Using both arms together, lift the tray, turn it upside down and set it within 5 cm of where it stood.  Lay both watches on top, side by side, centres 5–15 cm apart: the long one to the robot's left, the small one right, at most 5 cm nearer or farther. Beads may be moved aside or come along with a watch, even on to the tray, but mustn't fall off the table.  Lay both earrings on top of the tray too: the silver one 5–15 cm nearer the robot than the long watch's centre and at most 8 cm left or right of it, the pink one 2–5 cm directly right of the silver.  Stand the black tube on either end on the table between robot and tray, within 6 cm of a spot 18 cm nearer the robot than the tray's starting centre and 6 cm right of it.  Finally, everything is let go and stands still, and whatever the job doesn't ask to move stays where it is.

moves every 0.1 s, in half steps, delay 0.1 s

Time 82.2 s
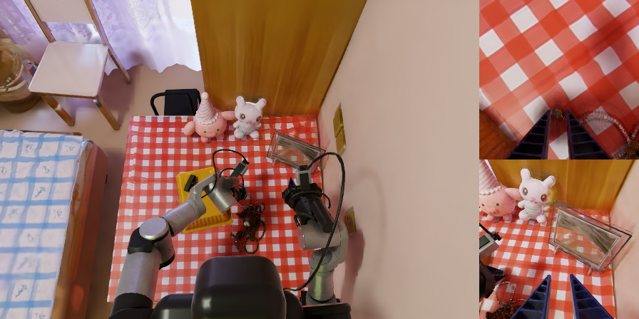C568 R546777346485557581598499519024e559774241 L498837356525589539584500446021e443744286

hold
L500502496
L501502494497498501500
L502502495497500501495
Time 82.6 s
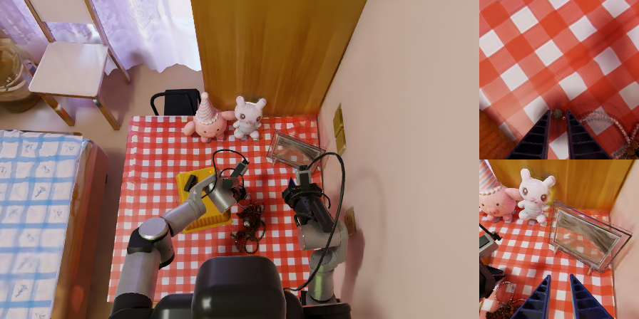C568 R546777346485557581598499519024e559774241 L498837356525589539584500446021e443744286

L502500496498500499495
L501500498500500500495
L500500500500500500495
L501500498500500500495
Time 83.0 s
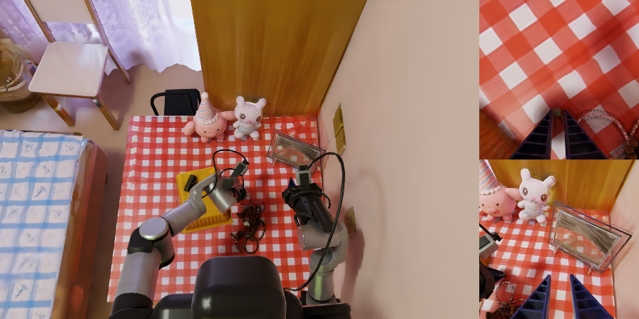C568 R546777346485557581598499519024e559774241 L498837355525589538584500446015e443744286

L501500498500500500495
L500500500500500500495
L499500502500500500495
L499496502500500500495
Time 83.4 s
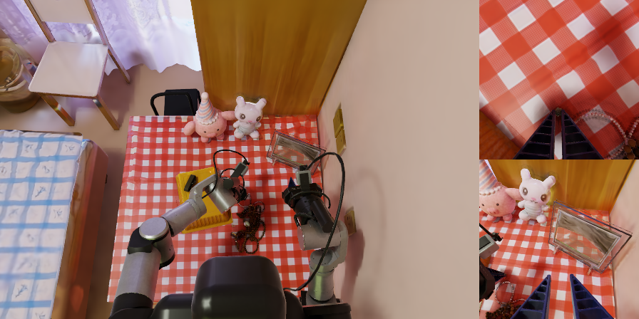C568 R546777346485557581598499519024e559774241 L499837355525589538584500446009e443744286

L500492500500498500495
L500476500500500500508
L502460501
L503470503e485478513
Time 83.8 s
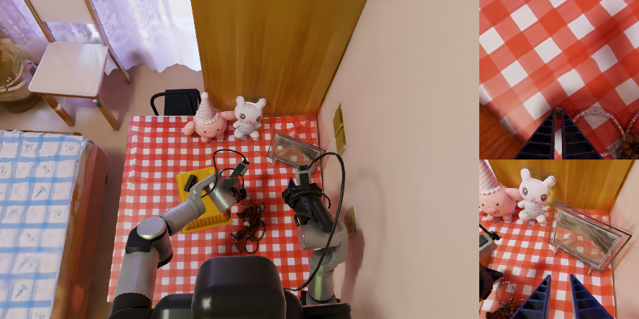C568 R546777346485557581598499519024e559774241 L498834355524589538584500446009e442743286

L505488502e496486509
hold
hold
hold
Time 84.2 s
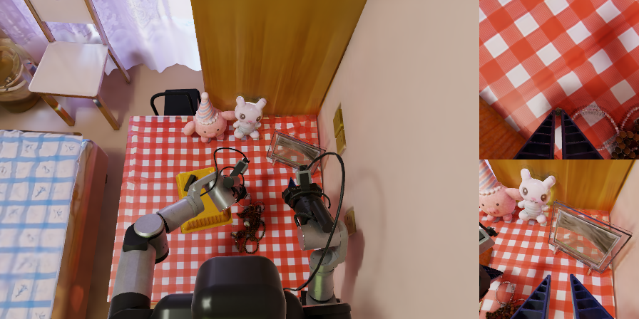C568 R546777346485557581598499519024e559774241 L498832355524589538584500446009e438740288

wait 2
L484460491
L469422482
L453418477
L456434467
L431466458
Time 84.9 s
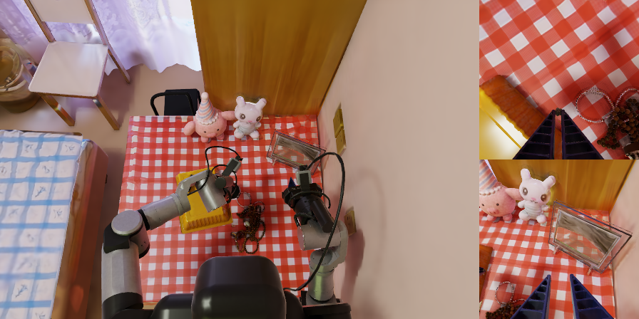C568 R546777346485557581598499519024e559774241 L490819351524589538584500446009e425735288

L419488450
L409502444
L414502444
L418506448e423496448
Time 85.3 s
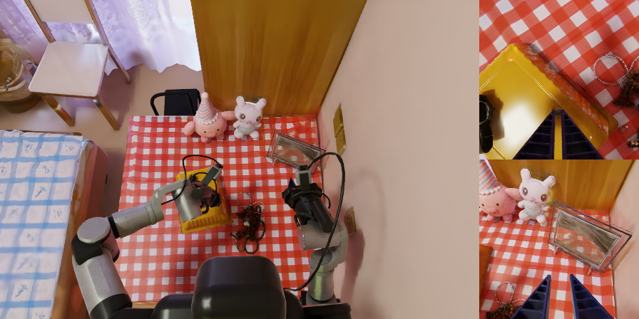C568 R546777346485557581598499519024e559774241 L475815344524589538584500446009e408732284

L423510452e432498445
L449518466
L471524481
L493520490
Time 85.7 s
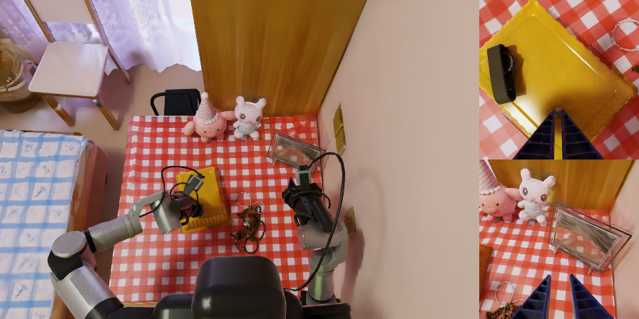C568 R546777346485557581598499519024e559774241 L460817335524589538584500446009e394731274

L494518495
L498510499500498500514
L498506499500498500508
hold
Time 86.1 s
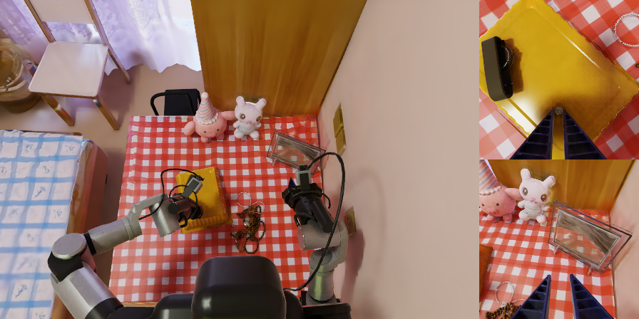C568 R546777346485557581598499519024e559774241 L459820334525589538584500446016e394732273

hold
hold
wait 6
L511472496
L521444492503502499500
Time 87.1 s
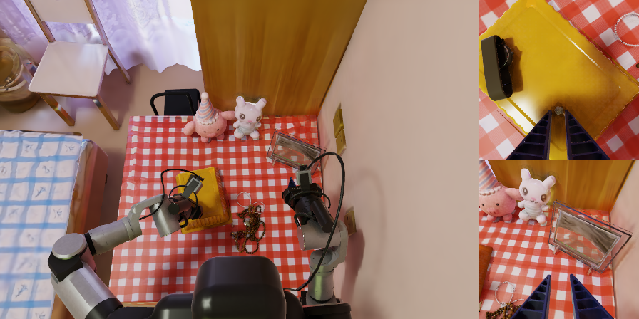C568 R546777346485557581598499519024e559774241 L459820333524589538585500447018e394732273

L566452479509506495520
L601482462510506493520
L625500447509510491530
L617502450510510492520
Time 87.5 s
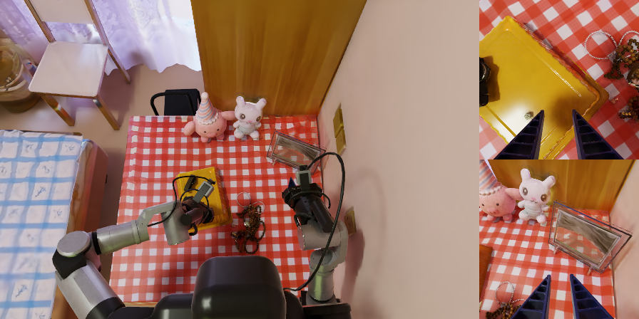C568 R546777346485557581598499519024e559774241 L473813329528586543583501445040e398734275

L611512449508508493518
L608522450508508493508
L602534454507506494500
L595544455507506494500
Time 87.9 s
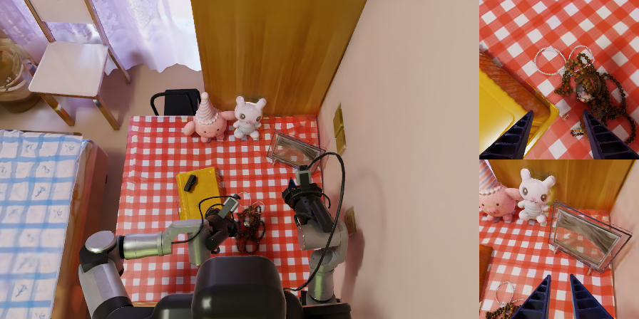C568 R546777346485557581598499519024e559774241 L494815321534581547581500441061e408745276

L554530474e540542483
L514514489e512518488
L496500505
hold
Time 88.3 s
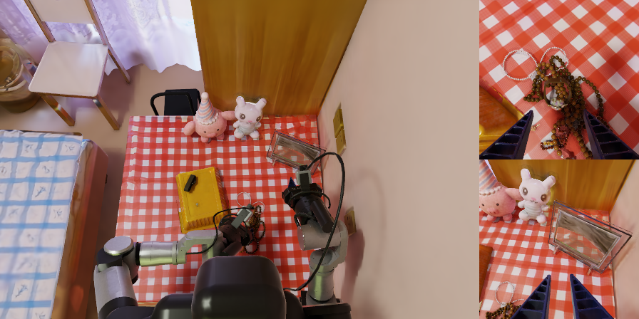C568 R546777346485557581598499519024e559774241 L506821315538579548579500439061e417753273

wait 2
L512528521
L526556540
L519554537
L510538526
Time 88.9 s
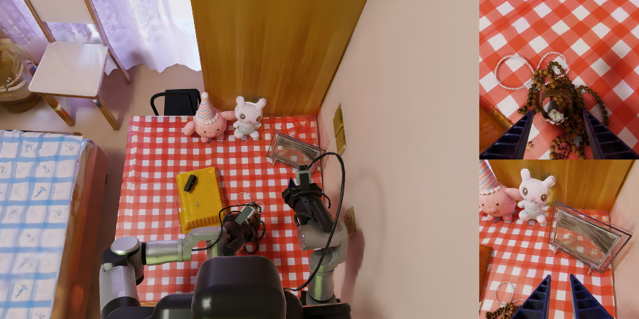C568 R546777346485557581598499519024e559774241 L509826319539579548579499438061e421755274

L505518513501498503460
L500506504501498503460
L500500500500500500460
L500502500500500500460
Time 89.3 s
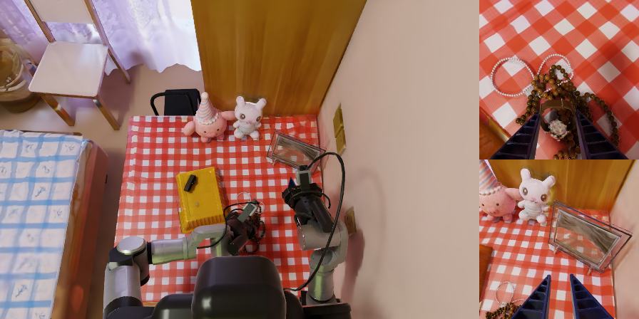C568 R546777346485557581598499519024e559774241 L510830322537579549580500439042e424756274

L500502500500500500460
L498502499500500500460
L498480499
L500458500
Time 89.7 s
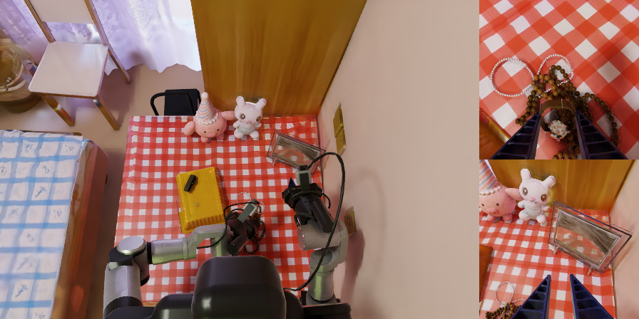C568 R546777346485557581598499519024e559774241 L510830322537579549580500439041e424755274

L503426503
L505406502
L505436502
L506476501
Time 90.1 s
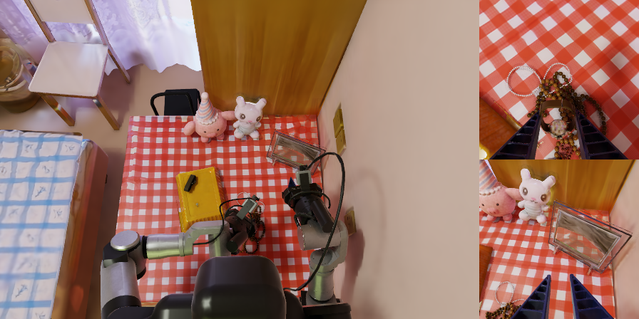C568 R546777346485557581598499519024e559774241 L510817322537579549580500440041e422751277

hold
hold
hold
hold
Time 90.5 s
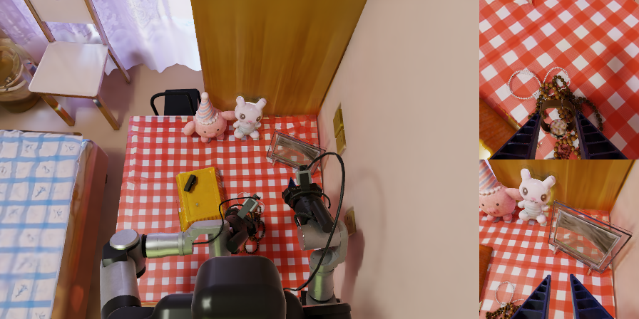C568 R546777346485557581598499519024e559774241 L510816322537579549580500439041e421750278

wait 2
L468484527
L438468555
L418470579
L422486575
L413498577
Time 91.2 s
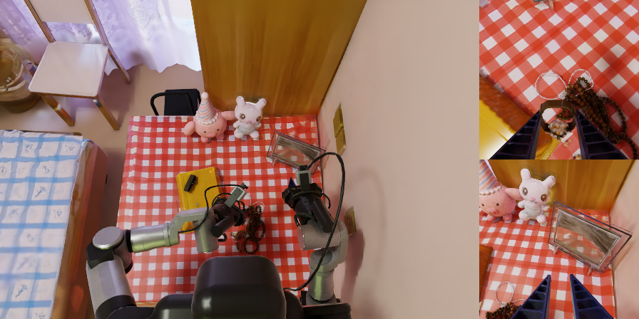C568 R546777346485557581598499519024e559774241 L498812332538579548579500438041e412743279

L412498579
L411496581
L411496581
L424506571
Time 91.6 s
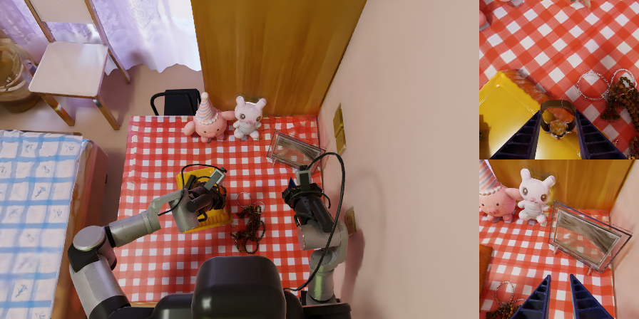C568 R546777346485557581598499519024e559774241 L481812346538579548579500438041e404736279

L436518559
L466524531
L484520515
L502510501500502500519
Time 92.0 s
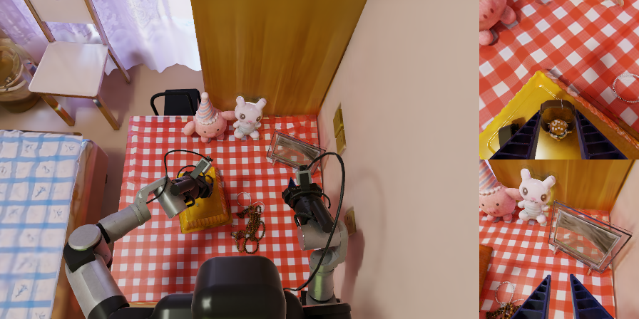C568 R546777346485557581598499519024e559774241 L471815356537579549579500439041e402734279

L500504500500502500519
L497502501500500500516
hold
hold
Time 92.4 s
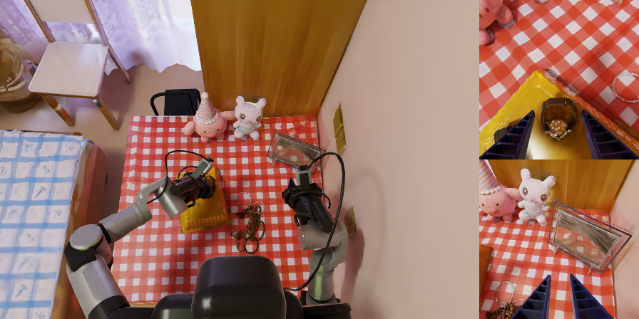C568 R546777346485557581598499519024e559774241 L471816356538579549579500438058e403734279

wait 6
L503468497
L504436495
L529454465496480498488
L547492429491460500488
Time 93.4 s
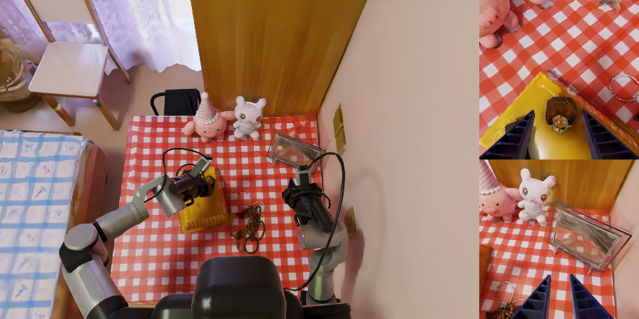C568 R546777346485557581598499519024e559774241 L470810355534579550582501442056e402732279

L569520395487458501479
L568518399488456501485
L561526403488456501479
L561532404488456501486
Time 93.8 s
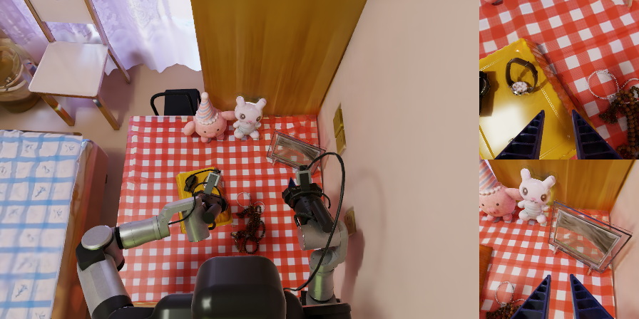C568 R546777346485557581598499519024e559774241 L479812340518583552595499470034e408740279

L553548412488460501492
L550560417489466500500
L536572424490464502500
L539574423489464504500
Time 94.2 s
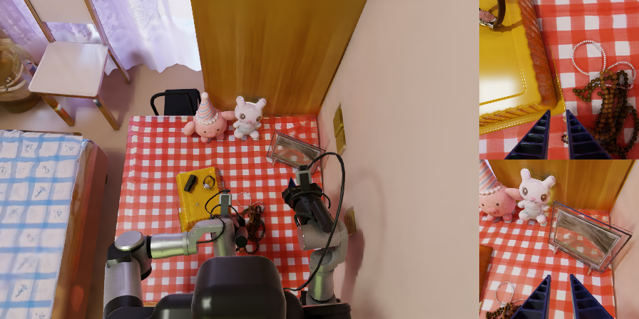C568 R546777346485557581598499519024e559774241 L491822320500587549600498503021e426753277

L523546453492480503500
L505516485
L495500502
hold
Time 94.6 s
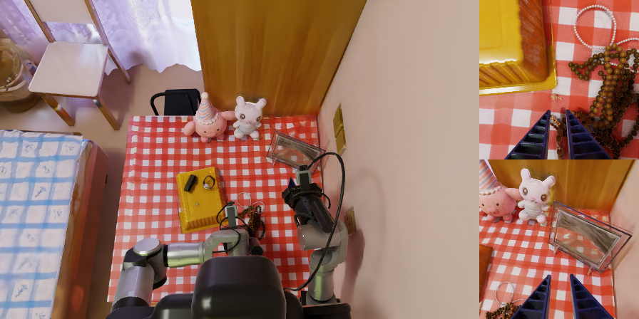C568 R546777346485557581598499519024e559774241 L495830313493589545599500515021e436759273

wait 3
L501504503
L499508506
L497510507
L498506505
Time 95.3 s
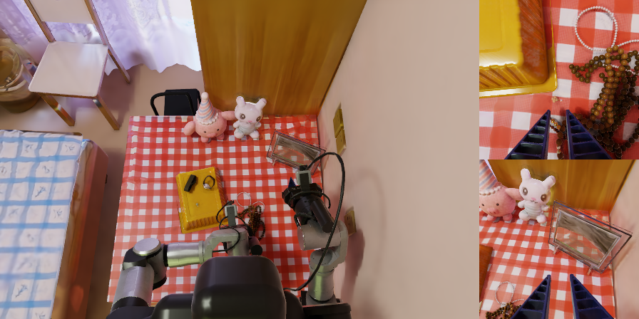C568 R546777346485557581598499519024e559774241 L494831314494589545599500515021e436758273

L498506505e499490513
L497508507e499488513
L495508511
L498508505
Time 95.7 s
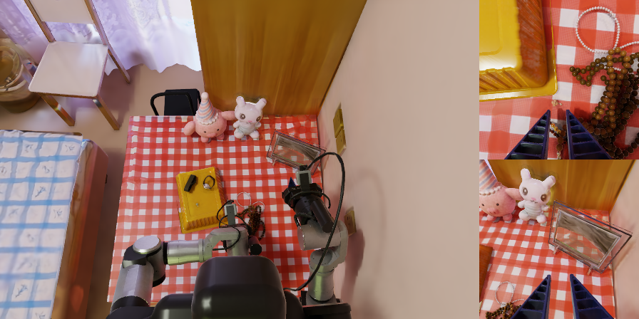C568 R546777346485557581598499519024e559774241 L494832315494589544599499515021e435757274

L498508504
L498510504
L498512504
L499514502
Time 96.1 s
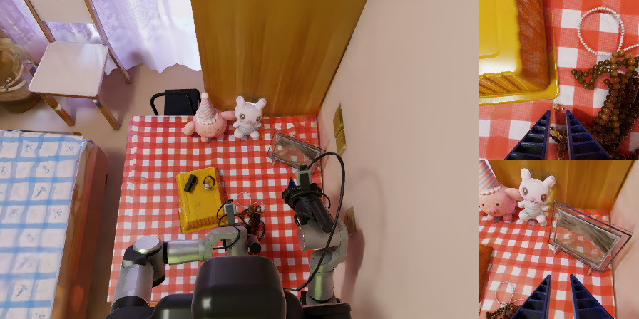C568 R546777346485557581598499519024e559774241 L493834316493589545599499515021e436757275

L502514501e503494508
L503512499e503492508
L501506503
L500508500
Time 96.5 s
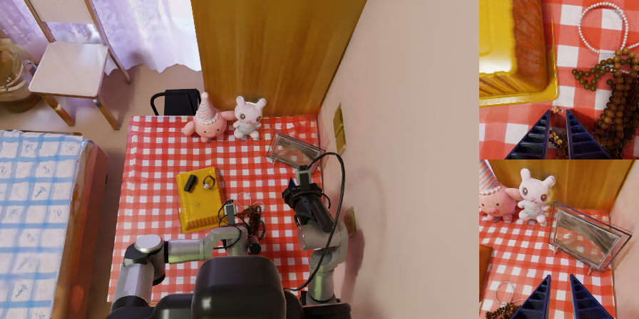C568 R546777346485557581598499519024e559774241 L494836316494589544599500515021e436757275

L500508500
L500510500
L500500500
L500500500
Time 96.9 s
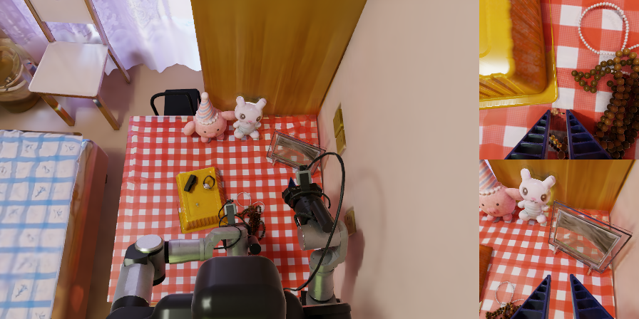C568 R546777346485557581598499519024e559774241 L494837316494589545599499515021e436757275

L500498500
hold
L499498502
L498498504502502501500
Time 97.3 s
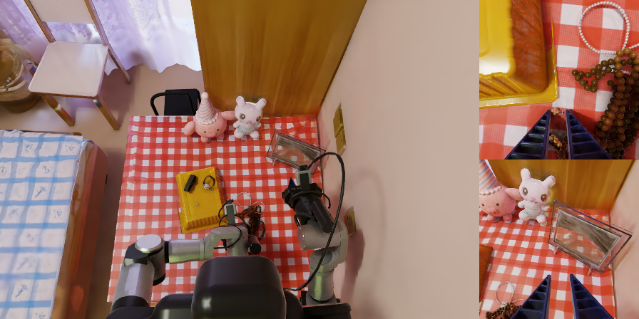C568 R546777346485557581598499519024e559774241 L494837316493589545599500515021e436757275

L498498504502502501495
L499500502502502501495
L500500500500500500495
L500500500500500500495
L502500501500500500495
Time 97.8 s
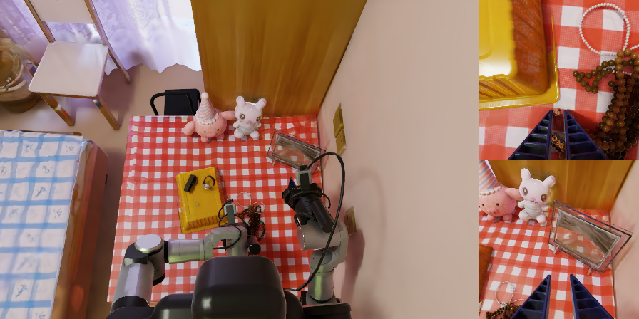C568 R546777346485557581598499519024e559774241 L493837316493589545599500515015e436757275

L501500503500500500495
L500500500500500500495
L500500500500500500495e500490509
L500496500500500500495e500490511
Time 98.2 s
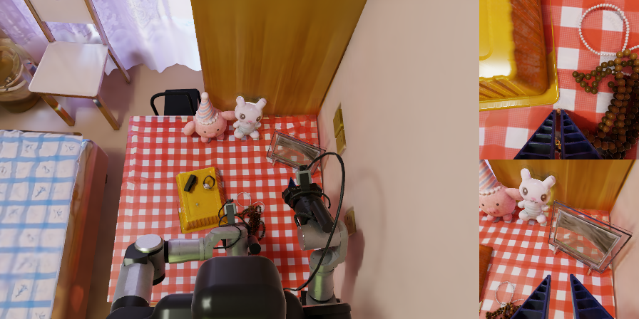C568 R546777346485557581598499519024e559774241 L493836316493589545599500515008e436756276

L499492502500500500495
L499476497500500500495
L500462500500500500508
L502472501
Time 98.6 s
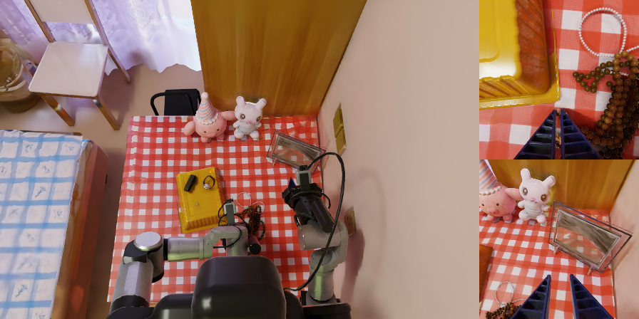C568 R546777346485557581598499519024e559774241 L493834316493589545599500515008e436755277

L502490501
hold
hold
L480458511
L462416522
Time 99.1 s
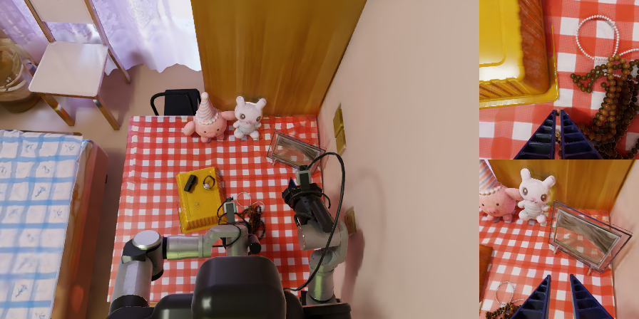C568 R546777346485557581598499519024e559774241 L493830317493589545599500514008e434753278

L443416544
L435442547
L415476556
L411494561
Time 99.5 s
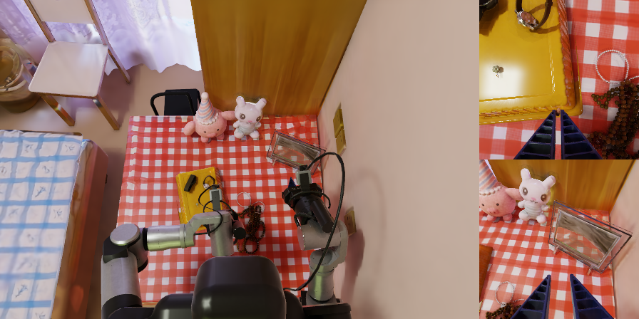C568 R546777346485557581598499519024e559774241 L480817325493589545599500514008e422746281

L427514544
L450526528
L481526509
L488520503
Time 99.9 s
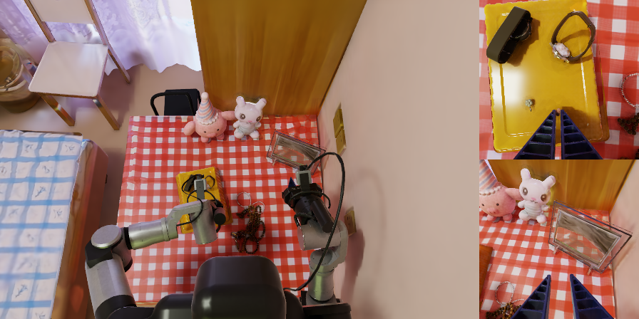C568 R546777346485557581598499519024e559774241 L468819333494589545599500514008e413743280

L501512498498500499514
L501506498498500499509
hold
hold
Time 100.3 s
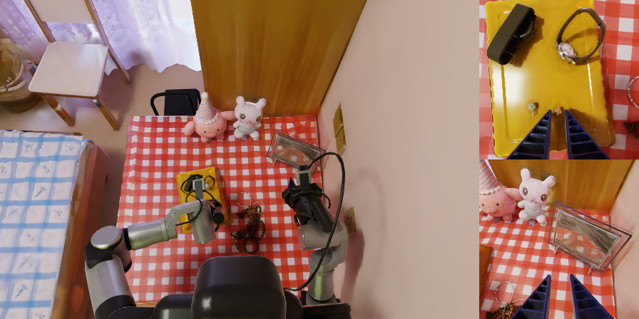C568 R546777346485557581598499519024e559774241 L467821333494589545599500514018e413743279

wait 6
L502472495498496499500
L505442489496492498500
L518452471493474490500
L526482448489458486500
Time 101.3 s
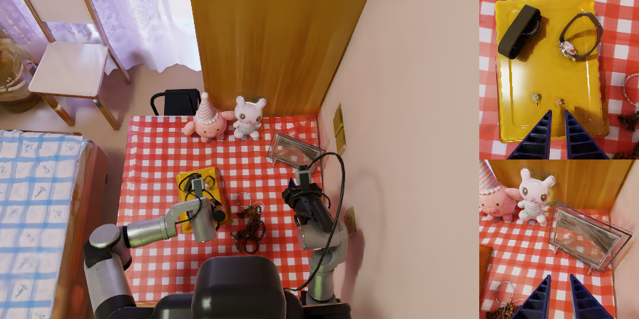C568 R546777346485557581598499519024e559774241 L467815331492590542598499521018e413742280

L531502431483454484500
L530502434483454484500
L530502434483454484506
L530500434483454484506e511510496
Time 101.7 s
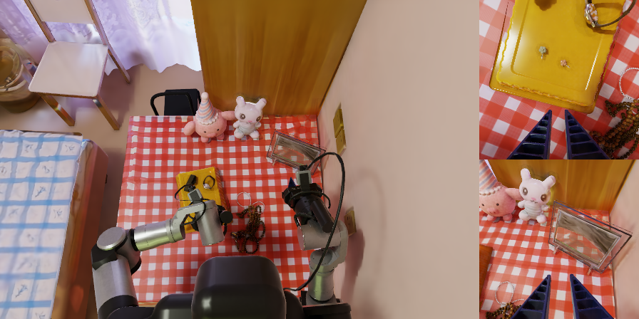C568 R546777346485557581598499519024e559774241 L473815318490595528584493554018e417747279

L530500434483454484506e504504500
L526500437485454484500
L528502434483454484500
L529502432483454484500e495512487
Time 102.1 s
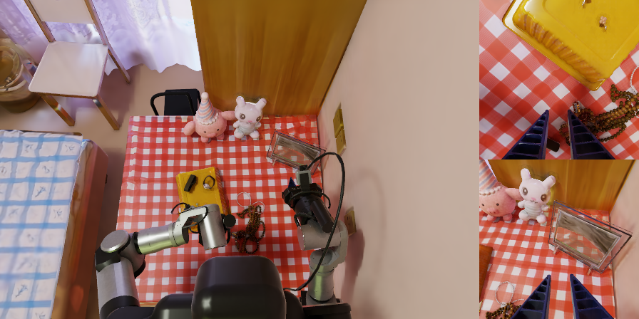C568 R546777346485557581598499519024e559774241 L479815304494599513559492580024e419750277

L530502434483454484500e489506491
L525502439485454484500
L524506443489454482505
L525510445493454481505
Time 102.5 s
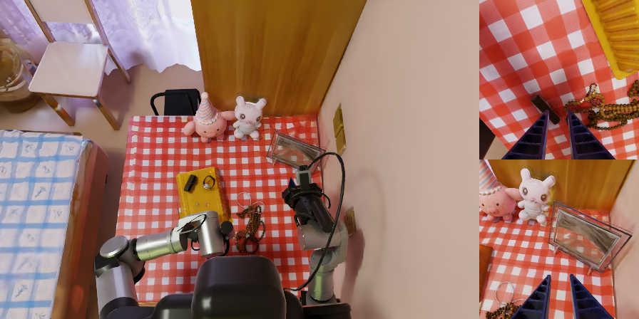C568 R546777346485557581598499519024e559774241 L484816292502600502530497595025e418753274

L521514454502452481500e465516460
L518516460509452480500e461514454
L512518459511456481500
L516520455509456480500
